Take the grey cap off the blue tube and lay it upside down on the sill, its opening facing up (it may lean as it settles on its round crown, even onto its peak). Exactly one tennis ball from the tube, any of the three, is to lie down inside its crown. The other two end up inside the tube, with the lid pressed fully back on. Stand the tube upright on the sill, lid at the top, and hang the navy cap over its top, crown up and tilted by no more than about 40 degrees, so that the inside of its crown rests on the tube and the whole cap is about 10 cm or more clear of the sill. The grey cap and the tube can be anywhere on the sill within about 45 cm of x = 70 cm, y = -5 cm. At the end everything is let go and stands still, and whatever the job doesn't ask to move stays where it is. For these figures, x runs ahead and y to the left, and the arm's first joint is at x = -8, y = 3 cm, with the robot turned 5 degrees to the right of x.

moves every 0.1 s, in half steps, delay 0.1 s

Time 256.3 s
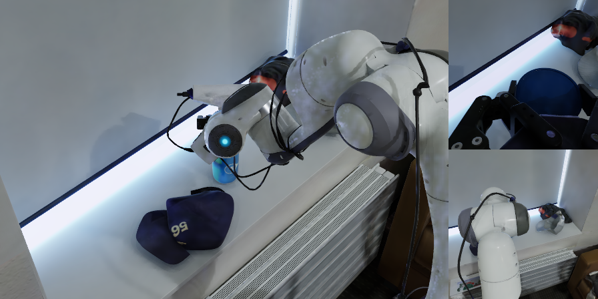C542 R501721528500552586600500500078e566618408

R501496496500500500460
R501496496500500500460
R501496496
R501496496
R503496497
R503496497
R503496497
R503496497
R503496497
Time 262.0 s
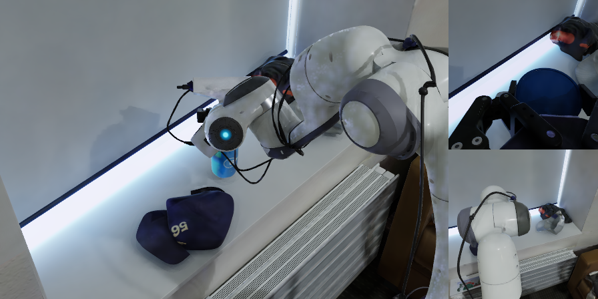C542 R503714529501550587600500499078e568616407

R574500554496492501490
R574502561498490501490
R571500564497488503490
R565502562496490505490
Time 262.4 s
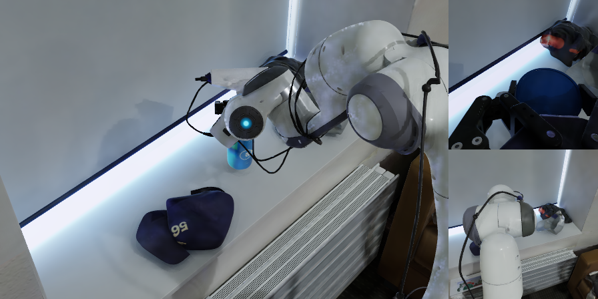C542 R515713537500551586600498502078e572616409

R554504557498490506490
R538510548498492506490
R526520541498494506490
R515528535496494507490
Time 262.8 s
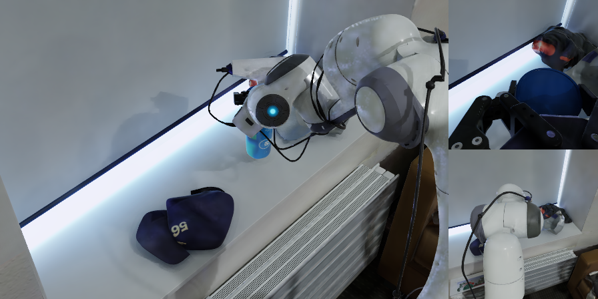C542 R525712544498550586600497504078e575616412

R510530532496494507490
R503534526496494507490
R501536519496496507490
R496536515496496505490
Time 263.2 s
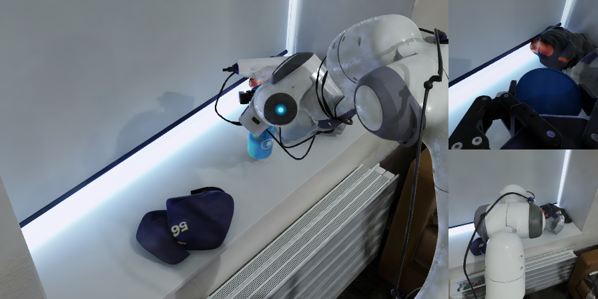C542 R527714547497550586600498505078e575618414

R494532513496496505490
R493532510498498506490
R493532510498498508490
R493530510498498508490
